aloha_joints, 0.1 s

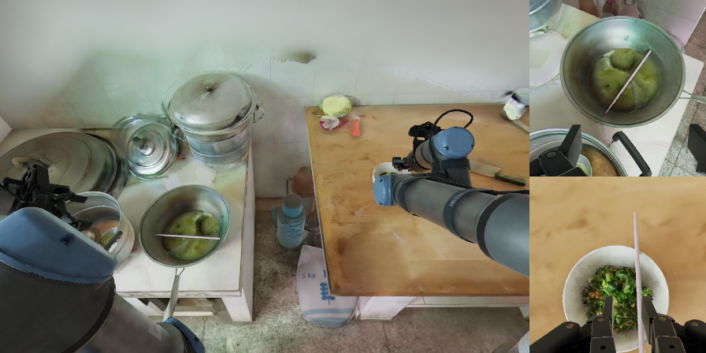R joints -93 -104 -120 -16 85 8, 595 -498 261, 49 -11 -87, -22 -98 0, 26. L joints -38 -94 -106 -90 57 123, 478 467 346, 25 -56 -79, -91 -41 0, 88. Camera 0 7 1011, 63 -4 -77, -10 -99 -3
[-0.669, -1.646, -1.843, -1.568, 0.992, 2.142, 1.00, -1.624, -1.818, -2.088, -0.287, 1.489, 0.131, 0.30]

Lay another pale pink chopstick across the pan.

[-0.669, -1.646, -1.843, -1.568, 0.992, 2.142, 1.00, -1.672, -1.871, -2.084, -0.237, 1.513, 0.090, 0.31]
